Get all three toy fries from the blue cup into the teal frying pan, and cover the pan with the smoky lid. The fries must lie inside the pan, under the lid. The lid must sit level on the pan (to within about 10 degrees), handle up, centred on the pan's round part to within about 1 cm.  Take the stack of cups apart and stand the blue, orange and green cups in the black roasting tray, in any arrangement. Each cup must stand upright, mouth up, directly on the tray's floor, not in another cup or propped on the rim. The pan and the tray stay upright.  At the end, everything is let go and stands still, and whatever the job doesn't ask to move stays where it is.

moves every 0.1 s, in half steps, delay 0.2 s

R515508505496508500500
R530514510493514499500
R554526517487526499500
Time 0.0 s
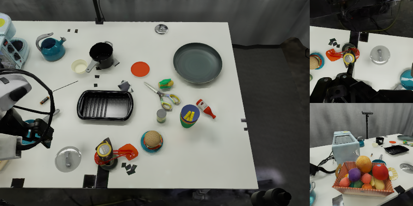C564 R425644290505599486401503489087e455566185

R574534522480536499500
R584540527477542501500
R585540528475544502500
R581536530475544503500
R577532531474544504500
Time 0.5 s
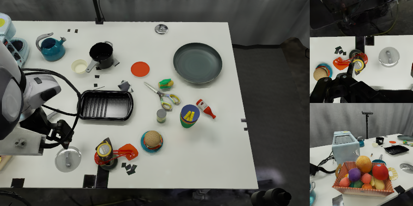C564 R436650292501598479400503506087e454566190

R575530532474544506500
R574530533475544508500
R574530535473544509500
R574530535474544510500
R575530537474544510500
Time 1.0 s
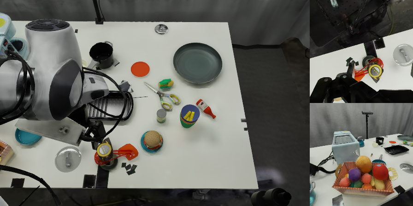C564 R452658297491594467405502531087e454565203

R577530536477544512500
R577530536477544512500
R578530538477544513500
R578530538477544513500
R578530540478544515500
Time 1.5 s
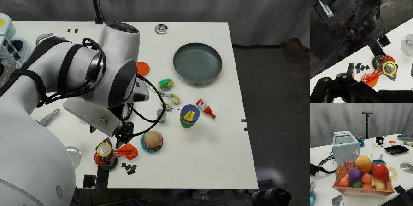C564 R467665301475589461417501555087e457567218

R578532540479544517500
R579532541479544517500
R581532541480544519500
R581532541481542518500
R584532542482542520500
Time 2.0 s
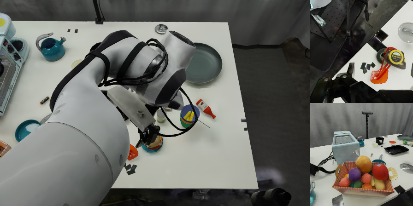C564 R481672306456581462435500576087e463573233

R584532542484542519500
R584532542485542521500
R585532541485540521500
R585532541487540522500
R586532543487540522500
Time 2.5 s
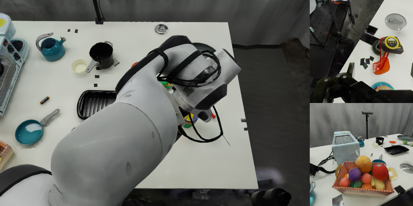C564 R496680311437572471458499591087e473582246

R588532542489540522500
R588532542490540523500
R589532540492540523500
R589532540493540525500
R589532540494540524500
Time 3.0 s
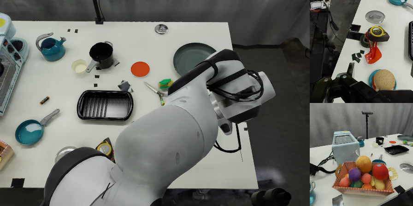C564 R511687317422562487483499599087e486595253

R589532540495538526500
R589532540497538525500
R587532540500538526500
R587532540500538526500
R585532539502540527500
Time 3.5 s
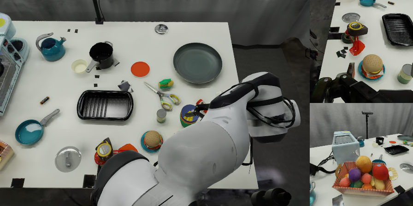C564 R527695323414551510511499599087e500609254

R584534542505540528500
R579536541507542527500
R558524533504530520500
R549528536505530517500
R542526541506530515500
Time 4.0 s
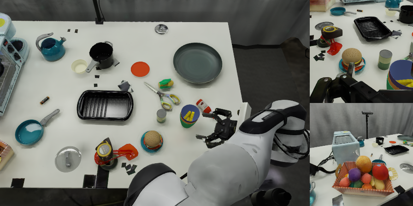C564 R541703328414537534537500593087e511623251

R540524540506530515500
R500500500500500500500
R500500500
R504500499
R504500499
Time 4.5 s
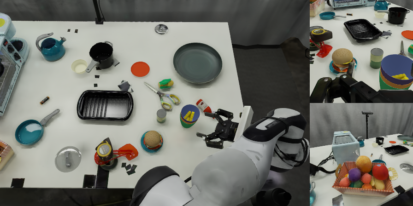C564 R543706332415533541543500590087e513627250

R504500499
R504498499
R506508509500504500500
R506518519500508500500
R506530532501512502500
R505538543501516504500
R503544551501516504500
R501546551500518504500
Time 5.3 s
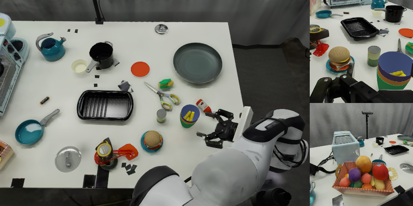C564 R544709334416533544546499589087e513627251

R499542552500516504500
R499536550498516505500
R490524545498512505500
R485514538498508505500
R479506534498506505500
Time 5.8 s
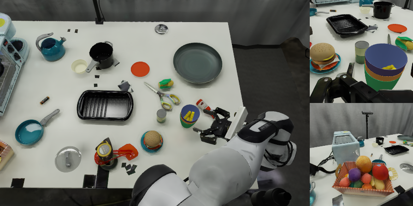C564 R543717341420532551554499584087e513631253

R476502531498504505500
R473500530497504503500
R471500529
R471498529497504503500
R470494527499506503500
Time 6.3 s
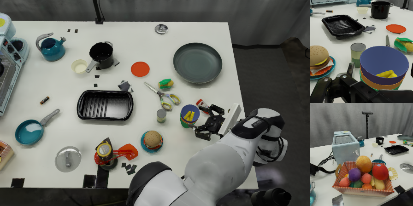C564 R539719346421532552554499584087e511632255

R478490522499506503500
R488488513
R495486509
R500486504
R500488504499504503460
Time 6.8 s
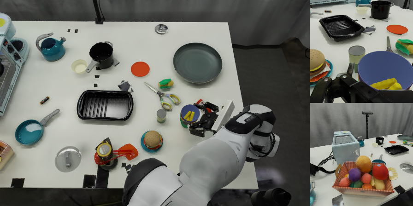C564 R534720350421532552555499584087e509631256

R500488504499504503460
R500490504499504503460
R500492504499502503460
R501494502499502503460
R501496502501502502460
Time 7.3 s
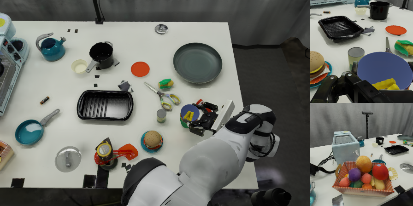C564 R534719350421532553556500583077e509630256

hold
hold
hold
hold
R497482499498498501490
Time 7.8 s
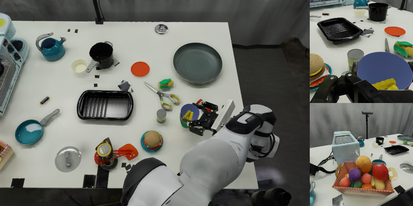C564 R534719350422531554557500582077e509629256

R494466496497498503490
R494432496
R493406494
R494384491
R493372488498496501490
R490408485
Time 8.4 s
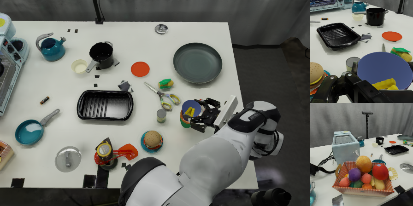C564 R535710352422530555558501582077e508624255

R487450479497494499490
R485486478496494500490
R485506480496492501490
R486512482496492501490
R488510486497492499490
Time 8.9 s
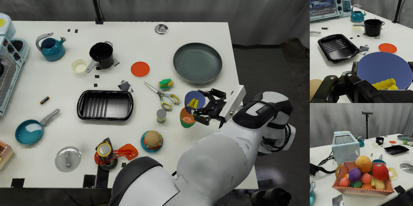C564 R536695352423530556559500581077e505614253

R492506490497494499490
R495504493
R499502496
R503502497
R504502499
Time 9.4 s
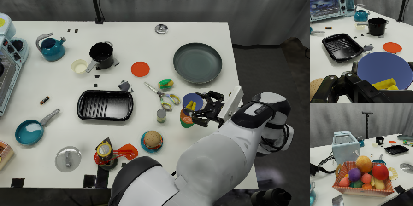C564 R534696350421530554557502582077e505614253

hold
hold
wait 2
R484502502501492497490
R466504501498486494490
R440508500496476491490
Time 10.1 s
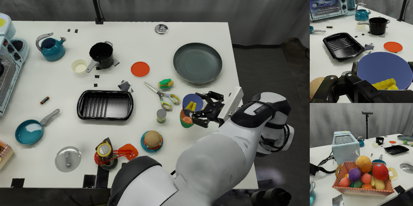C564 R534696350421531553556502583077e505614253

R421510502493468488490
R409508500492464486490
R406506501494462485490
R407504499496462484490
R410502495496464484490
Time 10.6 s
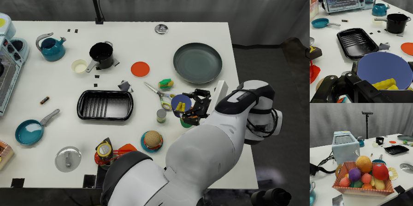C564 R521698350415537537540502591077e501614257

R411502493498464484490
R411500493498464484490
R410500491498464486490
R408500492500464485490
R408500492500462485490
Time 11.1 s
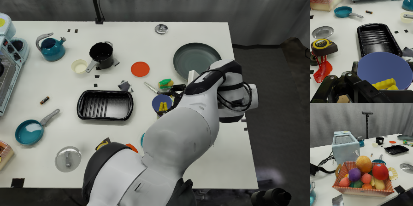C564 R503701350413547513516502599077e493613262

R406500492502462484490
R407500494502464484490
R407500494503464486490
R408502496505464485490
R406504497507464484490
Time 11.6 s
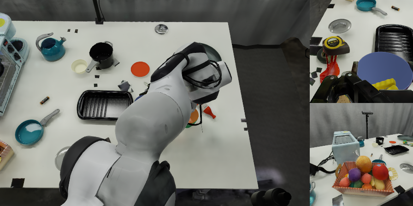C564 R485702348418556491490503599077e483611266

R407506499509464486490
R406506501509464486490
R406508501511464485490
R408508500511464485490
R408508500514464486490
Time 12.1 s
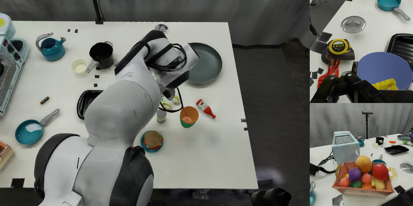C564 R467704347428563471465503594077e473609269

R406508501514464486490
R406508501514464488490
R406508501514464488490
R406508501515464490490
R406506501517464489490
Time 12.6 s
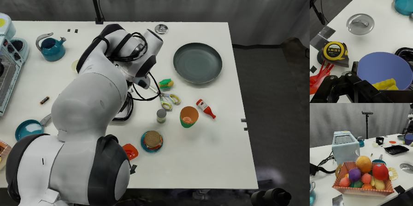C564 R449706347443571458443503582077e462608271

R406506501518464491490
R406506501518464491490
R406506501518462491490
R406508501519462493490
R406508501519462493490
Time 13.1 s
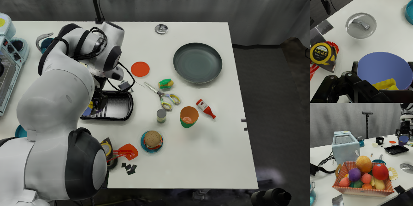C564 R431707347460578451425503566077e451607271

R405508504517462495490
R405506506517462495490
R404506508520462496490
R405508510521460498490
R403510511521460498490
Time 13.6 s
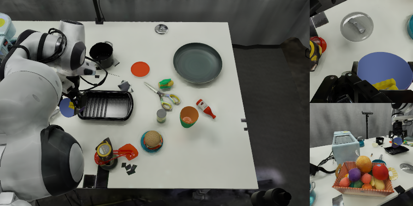C564 R414709346478584450411503545077e441606270

R402512509519460499490
R401514512520460501490
R400516514520460501490
R398518515520460503490
R398520515519460503490
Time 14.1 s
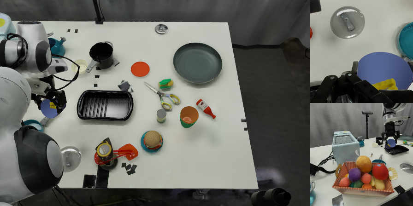C564 R397710345493589455402503521077e431607268

R396522516519460505490
R396524516519458505490
R397526518520458507490
R422522516516468507490
R429524516514470507490
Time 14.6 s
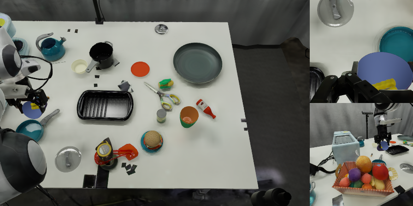C564 R379712346504593464400503496077e423609266

R436524517514472507490
R438524516514472507490
R447520513512478508490
R452522510510480509490
R459524510510480509490
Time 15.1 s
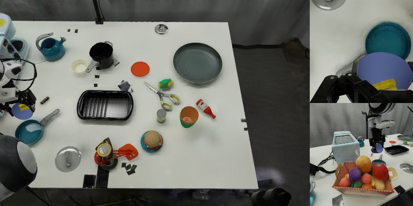C564 R369716346509596472402503478077e417612265

R463526510507482508490
R464526508507484508490
R466524507507486508490
R466522507507486508490
R465520505507486508490
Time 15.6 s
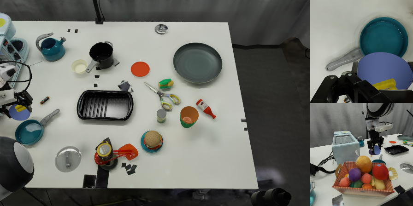C564 R365719347510597476405502469077e415614265

R467518504507486508490
R471514503505490507490
R477512501505492507490
R479508502505494507490
R480506504505496507490
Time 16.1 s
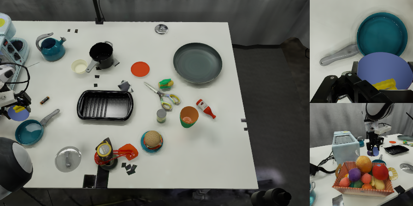C564 R363721347511597479407502463077e414615265

R481506501502496506490
R480506499502496506490
R485506500
R491506499
hold
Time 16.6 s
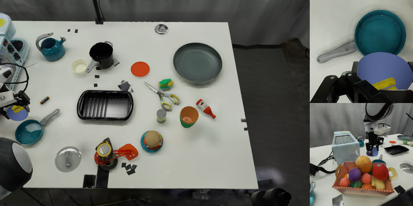C564 R361722348510598480408501462077e414615265

hold
hold
hold
hold
hold
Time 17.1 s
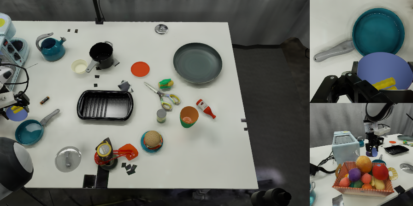C564 R360723348508598481408500461077e414615265

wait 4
R499502498508496503490
R499508496516492507490
R497512488526484511490
R502512478534478514490
R504510468537474517490
R510506461536472520490
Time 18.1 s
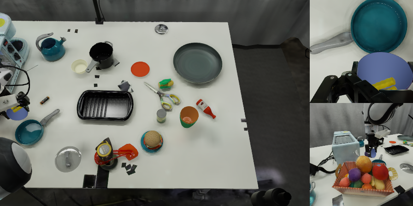C564 R358726350504600491410500457077e415612264

R515504457534468521490
R519502460532466522490
R519502462530464522490
R519500467529464523490
R521498472524466523490
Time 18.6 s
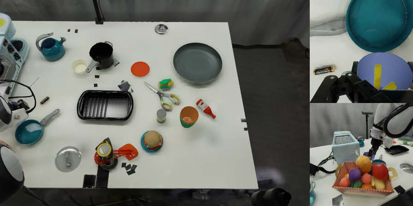C564 R355730347488598515421500439077e419601259

R521496477522468522490
R520494481522470522490
R518494486520472522490
R516496487520472522490
R515500490518472523490
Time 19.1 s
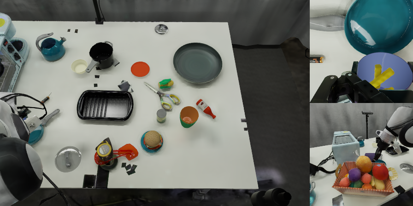C564 R356731343469591526436500423077e429599262

R512506493517472526490
R510510494516472528490
R509510496516472535490
R509512496518470538490
R508512499517472543490
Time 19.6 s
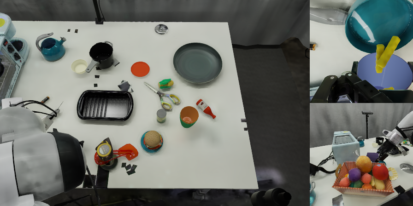C564 R357729339450582527453501412077e447604268

R507512501515472548490
R505510502515476552490
R501508504513476555490
R500508504510478556490
R497506508509480559490
